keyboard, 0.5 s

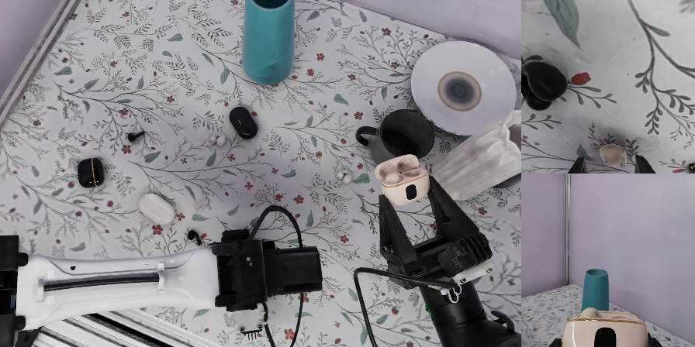R 172 484 110, -36 -21 91, 93 -6 36, 54. L -26 728 57, -2 98 19, -99 0 -13, 32. Camera 757, 0 96 27, 100 0 0

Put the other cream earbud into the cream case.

R> x4 L> f10
